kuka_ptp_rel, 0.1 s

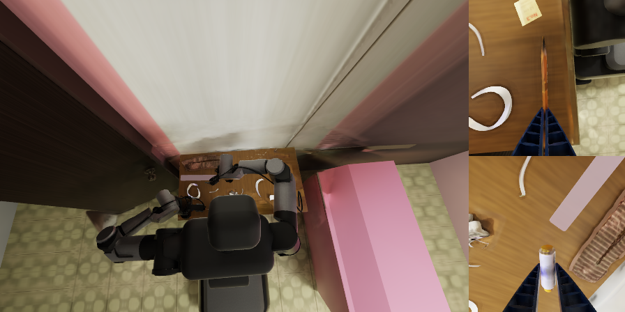R joints -84 -29 90 -87 108 -65 49, 364 4 78, 10 4 -99, 81 57 10, 19. L joints -4 72 -34 -138 -122 -69 -49, 165 214 79, -2 -26 -97, -100 8 0, 2. Camera 62 -34 1324, 32 -2 -95, -6 -100 0

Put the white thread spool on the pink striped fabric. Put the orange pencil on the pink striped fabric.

R: PTP_REL {A1 0.03, A2 0.15, A3 -0.15, A4 1.20, A5 -0.08, A6 0.63, A7 -1.39}
R: GRIP(4.8)
L: PTP_REL {A1 -0.17, A2 -0.10, A3 -0.01, A4 0.22, A5 0.09, A6 -0.04, A7 0.12}
L: GRIP(0.0)
